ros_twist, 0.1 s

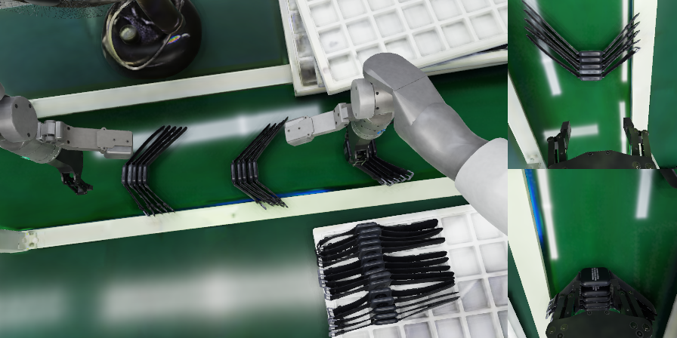R 517 -201 42, 0 1 -100, 100 2 0, 42. L 521 308 127, 0 -1 -100, -100 4 0, 72. Camera 295 -39 863, 24 5 -97, -11 -99 -8

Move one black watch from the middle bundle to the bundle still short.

right_twist: {linear: {x: 0.000, y: 0.000, z: 0.000}, angular: {x: 0.00, y: 0.00, z: 0.00}}
right_gripper: {position: 0.037}
left_twist: {linear: {x: 0.000, y: 0.000, z: 0.000}, angular: {x: 0.00, y: 0.00, z: 0.00}}
left_gripper: {position: 0.072}
